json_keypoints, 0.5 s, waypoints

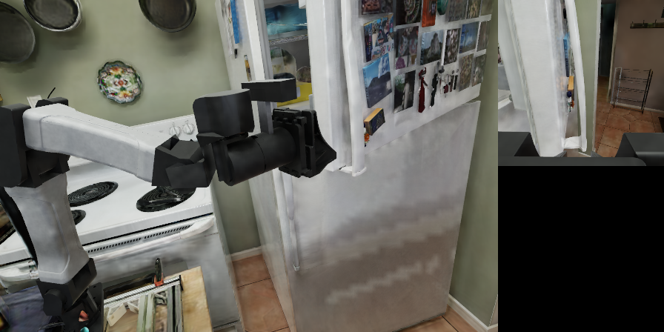R 488 -221 284, 100 7 -2, 7 -100 -1, 28. Camera 191 -535 451, 40 84 -37, 86 -48 -16
{"arm": {"points": [368.3, -229.1, 285.9, 486.3, -196.9, 284.1, 489.7, -244.5, 283.5]}}

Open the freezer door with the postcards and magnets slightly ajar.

{"done": true}
